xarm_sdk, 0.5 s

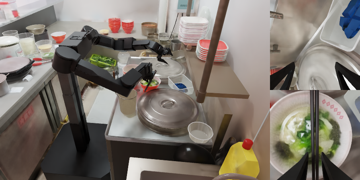R 468 163 117, 19 34 -92, 97 -24 11, 25. L 617 362 224, 76 11 -64, -47 -58 -66, 78. Camera 500 -1114 903, -9 82 -56, 99 11 0
right.set_servo_cartesian([468.3, 163.0, 116.6, 173.3, -22.0, 78.8])
right.set_gripper_position(208)
left.set_servo_cartesian([617.4, 362.1, 223.9, -133.8, -23.0, -61.5])
left.set_gripper_position(664)

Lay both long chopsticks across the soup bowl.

right.set_servo_cartesian([473.1, 144.4, 164.5, 173.4, -22.1, 77.9])
right.set_gripper_position(284)
left.set_gripper_position(673)
